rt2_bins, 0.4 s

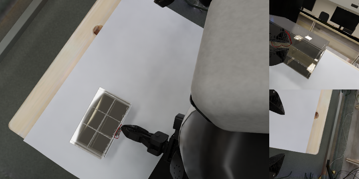R 370 -346 198, 54 14 -83, 25 -97 1, 92. L 216 127 73, 94 12 -31, -21 -51 -84, 11. Camera 171 131 1032, 9 -15 -98, -85 -53 0

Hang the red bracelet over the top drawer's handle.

0 128 128 128 128 128 128 0 120 127 128 128 127 128 222
